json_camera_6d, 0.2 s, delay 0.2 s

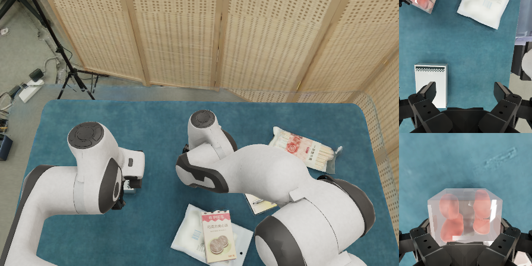R 9 118 1164, 0 48 88, 91 37 -20, 82. L -218 157 903, 1 47 88, 1 88 -47, 85. Camera 1179, 1 -45 -89
{"right": {"position": [0.009, 0.118, 1.164], "rotation": [0.424, -0.793, 0.438, 0.905, 0.372, -0.205], "gripper": 0.082}, "left": {"position": [-0.218, 0.157, 0.903], "rotation": [1.000, -0.013, -0.002, 0.011, 0.882, -0.472], "gripper": 0.085}}

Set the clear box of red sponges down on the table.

{"right": {"position": [0.006, 0.115, 1.176], "rotation": [0.432, -0.803, 0.411, 0.902, 0.388, -0.190], "gripper": 0.042}, "left": {"position": [-0.218, 0.157, 0.903], "rotation": [1.000, -0.013, -0.002, 0.011, 0.882, -0.472], "gripper": 0.085}}
